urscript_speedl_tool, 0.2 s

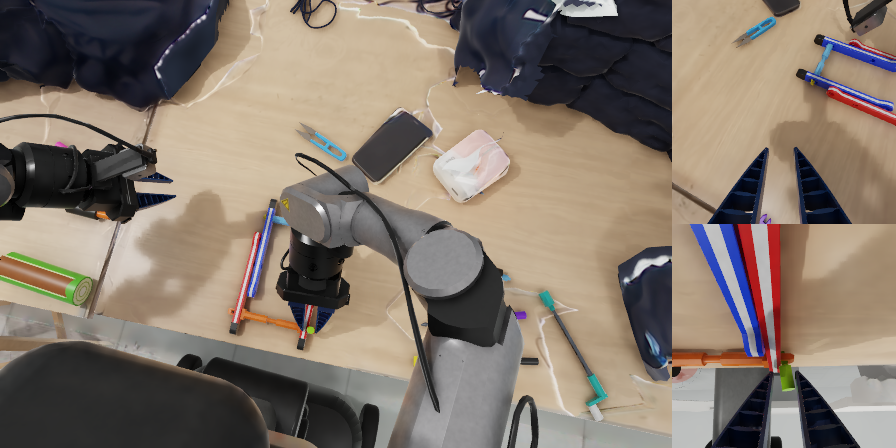R -47 874 12, -11 78 -62, 98 0 -17, 21. L -291 789 241, 62 77 17, 26 0 -97, 25. Camera 911, 0 98 22, 100 0 0

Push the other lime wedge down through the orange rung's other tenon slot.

speedl(in_tool([0.001, 0.002, 0.001, 0.00, 0.00, 0.00]), a=5) # right
rq_move(199) # right
speedl(in_tool([0.000, 0.000, 0.000, 0.00, 0.00, 0.00]), a=5) # left
rq_move(193) # left
